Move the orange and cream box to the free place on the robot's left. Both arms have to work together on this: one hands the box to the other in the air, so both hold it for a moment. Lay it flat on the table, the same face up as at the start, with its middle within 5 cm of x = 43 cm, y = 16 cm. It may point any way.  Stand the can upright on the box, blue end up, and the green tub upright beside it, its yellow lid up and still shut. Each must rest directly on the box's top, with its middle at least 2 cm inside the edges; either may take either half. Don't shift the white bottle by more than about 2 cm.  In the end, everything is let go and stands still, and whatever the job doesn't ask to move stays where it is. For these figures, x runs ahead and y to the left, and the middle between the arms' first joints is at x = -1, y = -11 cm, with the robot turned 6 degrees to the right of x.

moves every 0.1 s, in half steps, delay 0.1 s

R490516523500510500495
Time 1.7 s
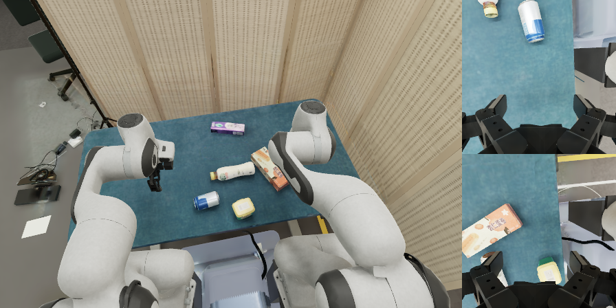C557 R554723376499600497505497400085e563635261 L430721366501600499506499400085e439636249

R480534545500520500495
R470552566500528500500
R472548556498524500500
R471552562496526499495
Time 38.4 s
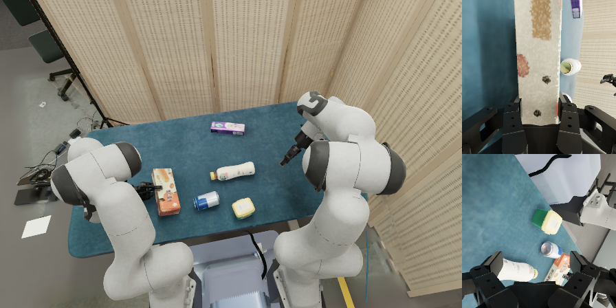C557 R554745396445571456463432436085e567633327 L412781384586542529539409515039e410650335

R594486510525456474500 L489512516503492507527
R594488510525456472500 L489512516501492506527
R593488512525456472500 L489512516501494506527
R594488510525456472500 L491512515501494506521
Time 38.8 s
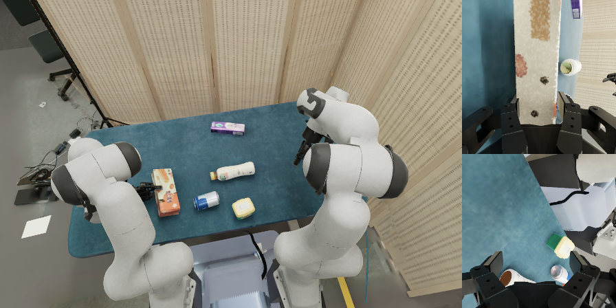C557 R568744398465583457467446423085e567632324 L412781385586542530539409515054e410651336

R564488507520468481500 L483514507501494504512
R536490502512478490500 L476516496
R513496496507486497500 L466512486
R505500493502488500500 L455510478
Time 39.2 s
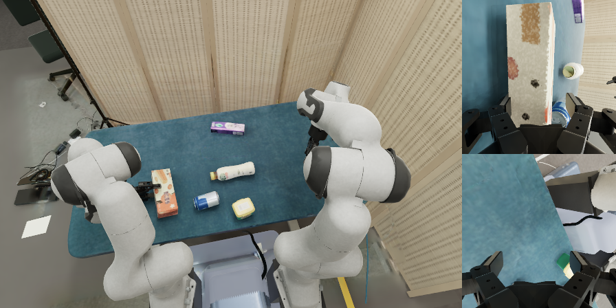C557 R576742400476589460471454416085e567632322 L410783385584543532540410516066e409651336

R504502490502490500500 L448504475
R504502490502490500500 L443498468
R501502492502492500500 L453466469498506500509
R499500494 L464434471498506498509
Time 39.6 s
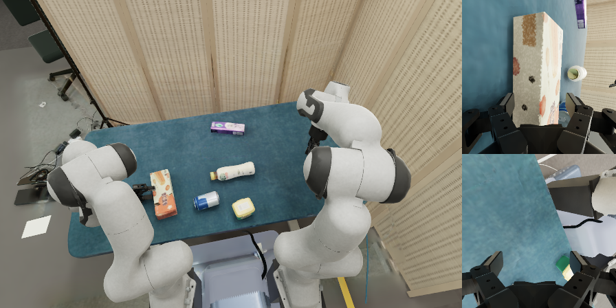C557 R577742400477589460474454415085e567631321 L403784383583544535541410516067e406652335

R499498496 L478414478498506498507
L498396479498508500509
L514384478499512504509
L527384474499512506509
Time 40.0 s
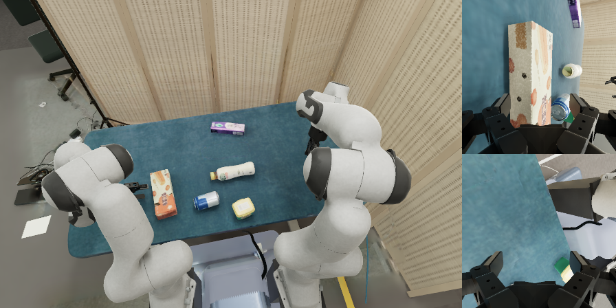C557 R576742399478589460475455414085e566631321 L398774382583545533543411513083e408647329

L560406470502520513500
L585430464505528519500
L579458465503524519500
L587478465504526523500
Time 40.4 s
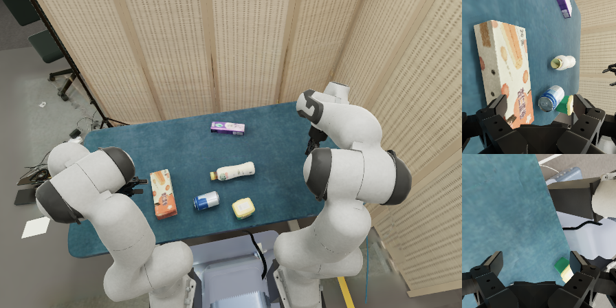C557 R576742399478589460475455414085e566631320 L405762381583550526550414505084e414639320

L592488461506530525500
L575494465504524521500
L584494464508528524500
L586494462509532528500
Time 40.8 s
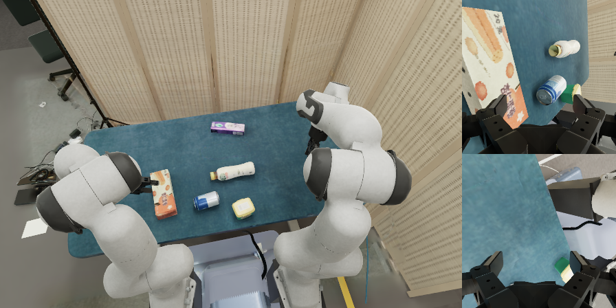C557 R576742399478589460475455414085e566631320 L414762379581556518558418497084e420634314

L569494465508526524500
L579492465510528526500
L584492464511532528500
L567494465508526524500
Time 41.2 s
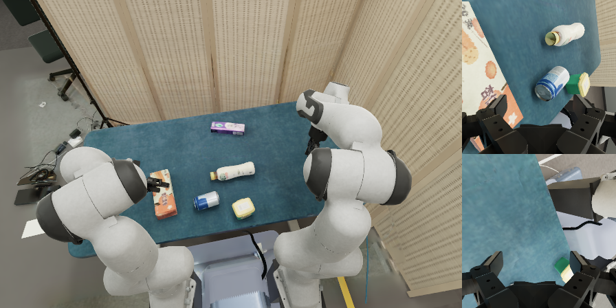C557 R576742399478589460475455414085e566631320 L426762377575566509566427483084e425631306

L575492465510528524500
L580494463512530526500
L563496464508524524500
L573496464508528526500
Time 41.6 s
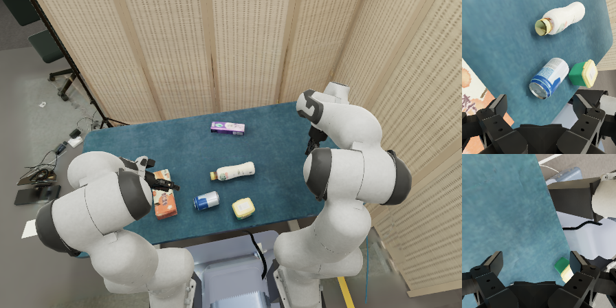C557 R576742399478589460475455414085e566631320 L437761375568573503570436469084e429629298

L578496463509530528500
L561496466508522524500
L569496465508524526500
L573498464509528528500
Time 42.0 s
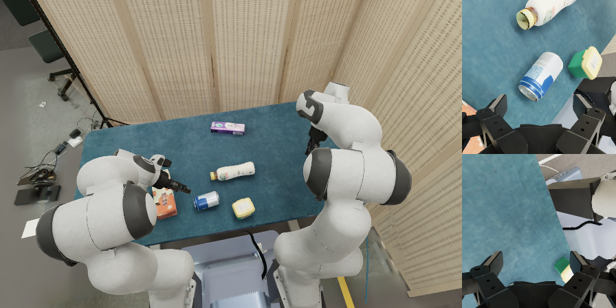C557 R576742399478589460475455414085e566631320 L448761373560580498572445457084e433628292

L558500468508522524500
L566502469508524526500
L571504468509526528500
L556506469508522526500
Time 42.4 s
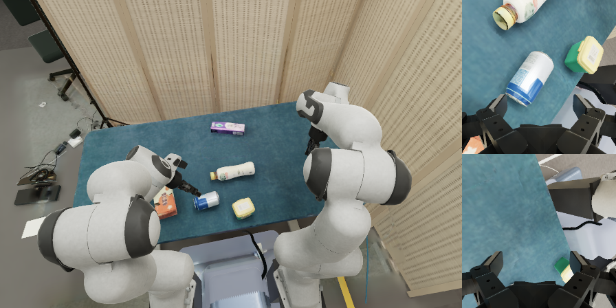C557 R576742399478589460475455414085e566631320 L458761371550586494570455445084e435627287

L566508469510524526500
L568510469511526528500
L557510474510522526500
L564512473510524526500
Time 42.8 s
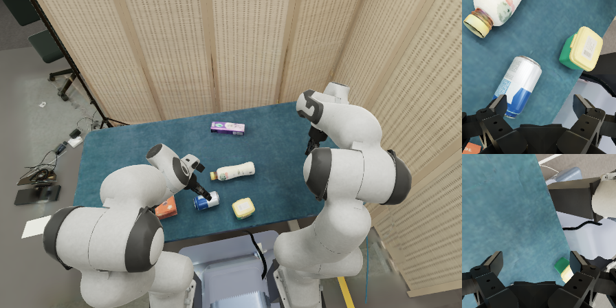C557 R576742399478589460475455414085e566631320 L470762369539592492567466434084e438627285

L568516473510526526500
L559516476510522524500
L565524477510522526500
L569530478510524526500
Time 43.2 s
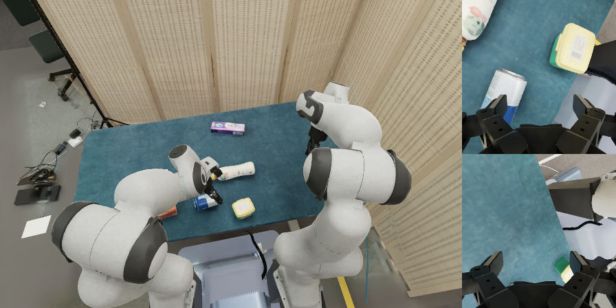C557 R576742399478589460475455414085e566631320 L481763366529596493560476424084e441627285

L566534481510522526500
L574536485510524524500
L577536489510524524500
L575536491508522522500
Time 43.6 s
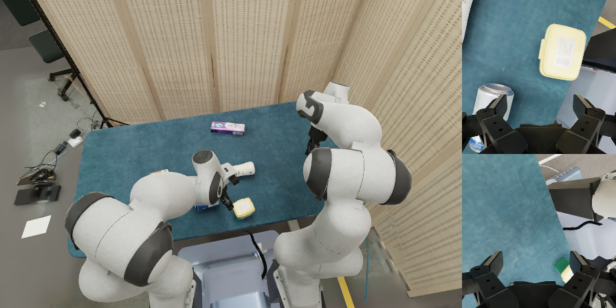C557 R576742399478589460475455414085e566631320 L490766363517598495553486416084e444628287

L558530496505514515500
L549528497504512513500
L541526499504510511500
L537524498504510511500
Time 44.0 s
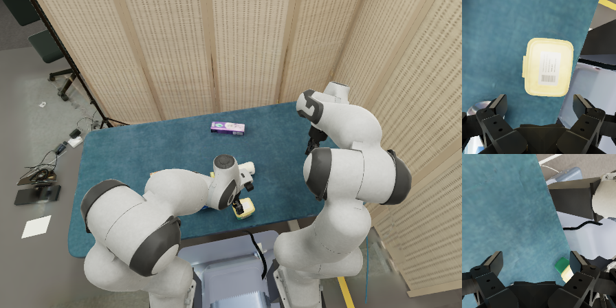C557 R576742399478589460475455414085e566631320 L500770361508600497545494411084e448628293

L535520498505508509500
L529518499505506509500
L524516500503506507500
L520514500503504507500
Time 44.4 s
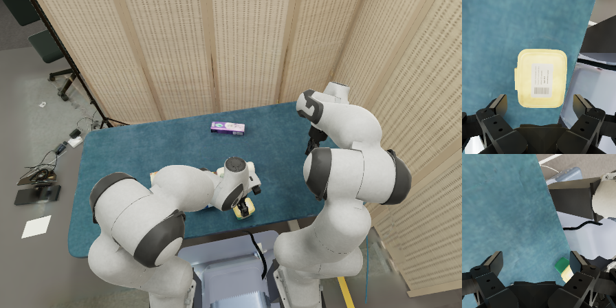C557 R576742399478589460475455414085e566631321 L505772361503600498541497409084e449629297

L520514500503504505500
L519514497503504507500
L517514497503504505500
L513512498
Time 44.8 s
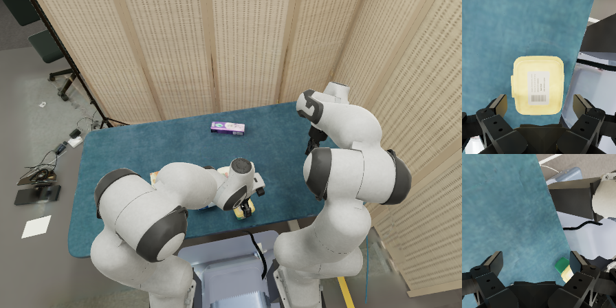C557 R576742399478589460475455414085e566631321 L507773361502600499538498408084e450630299

L508510499
L504508501
L502506500
L500506500
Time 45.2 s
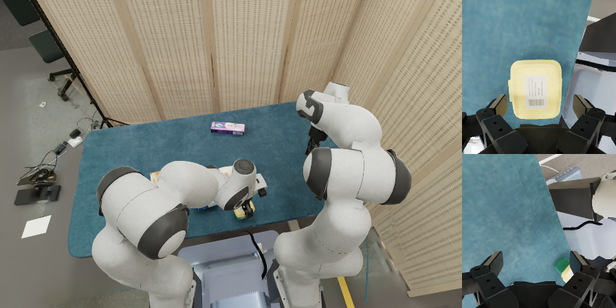C557 R576742399478589460475455414085e566631321 L508773361501600499537499407084e451630300

L500506500
L500506500
L500504500
hold
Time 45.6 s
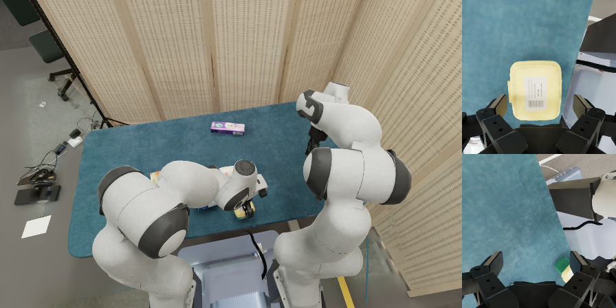C557 R576742399478589460475455414085e566631321 L509774360500600500538500407084e451630301

L496500501
L496500501
hold
hold
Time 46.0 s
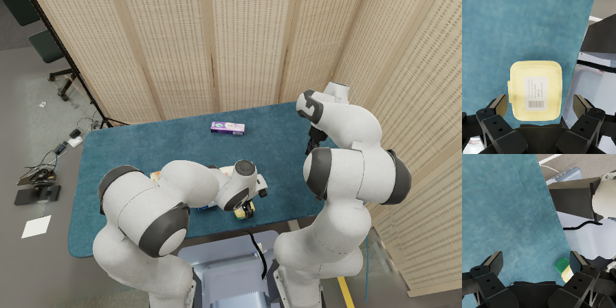C557 R576742399478589460475455414085e566631321 L508774361500600500538500407084e451630301

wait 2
L499504504
L500510510
L502522511
L502534511
L505544507
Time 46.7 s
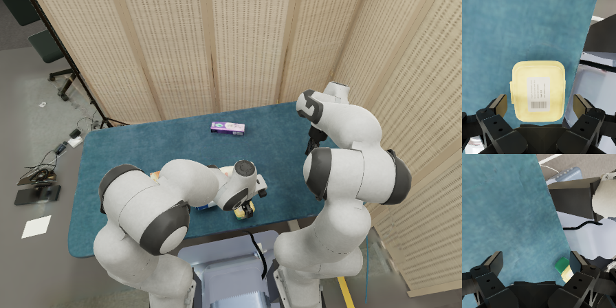C557 R576742399478589460475455414085e566631321 L508776362500600501537501407084e451631304

L505546505
L508542503
L510528504
L509522506
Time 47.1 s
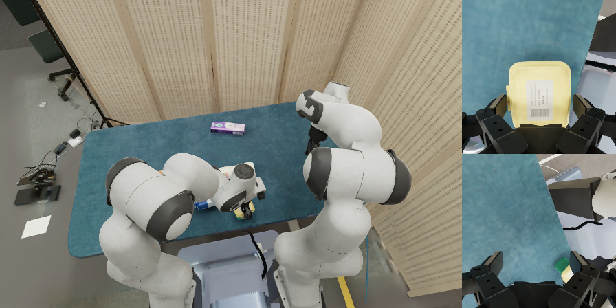C557 R576742399478589460475455414085e566631321 L508782362500600500537500407084e453633309

L509518506
L507518507
L507520505
L507520505
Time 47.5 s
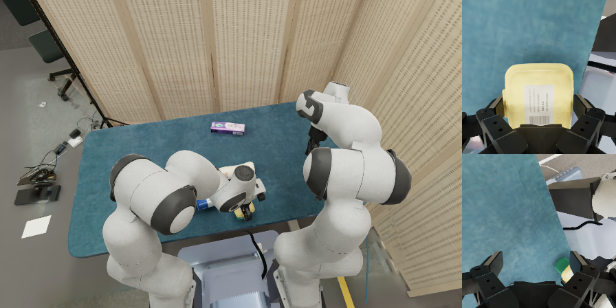C557 R576742399478589460475455414085e566631321 L508785362500600500537500407084e453634313

L507518505
L507512505
L507506507
L507502507
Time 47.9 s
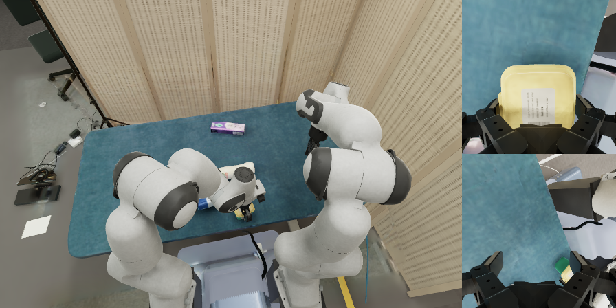C557 R576742399478589460475455414085e566631321 L508787361500600500537500407084e454635315

L505500507
L505500505500498500460
L502500502500498500460
L500500500500500502460
